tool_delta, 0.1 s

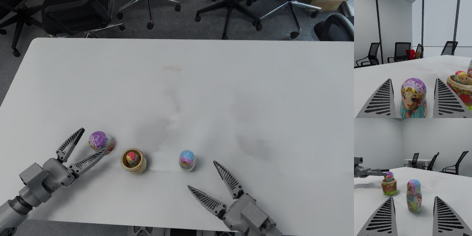R 59 657 122, -65 24 72, 74 0 67, 99. L -306 664 242, 62 10 78, 78 0 -62, 106. Camera 745, -3 90 44, 100 3 0

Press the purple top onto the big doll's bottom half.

R500500500500500500501 L485500509500500500488
